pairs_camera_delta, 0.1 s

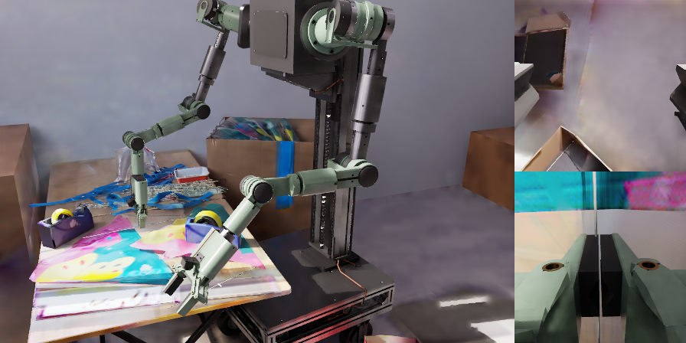R -462 208 1888, -2 95 32, -50 -29 81, 1. L -195 306 1091, -62 78 -10, -49 -29 82, 75. Base. Camera 869, 0 -94 -34

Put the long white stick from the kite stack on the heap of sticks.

R: position x=-1 y=-34 z=-12 rotation rx=-0.1 ry=-0.3 rz=+0.0 grip=-1 | L: position x=+0 y=+0 z=+0 rotation rx=-0.1 ry=+0.1 rz=-0.1 | base forward=+0 left=+0 turn_left=+0.0
